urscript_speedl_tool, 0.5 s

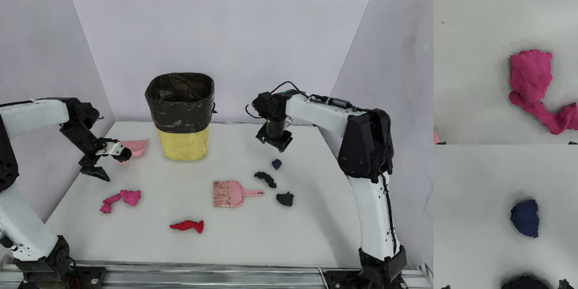R 230 525 609, 19 93 32, 77 7 -64, 69. L -339 524 478, 34 94 3, -16 9 -98, 84. Camera 655, 1 65 76, 100 -2 0

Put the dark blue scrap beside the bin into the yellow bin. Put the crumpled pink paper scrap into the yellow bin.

speedl(in_tool([-0.001, -0.001, 0.000, 0.00, 0.01, 0.01]), a=5) # right
rq_move(73) # right
speedl(in_tool([-0.001, -0.002, 0.000, 0.01, 0.00, 0.00]), a=5) # left
rq_move(28) # left
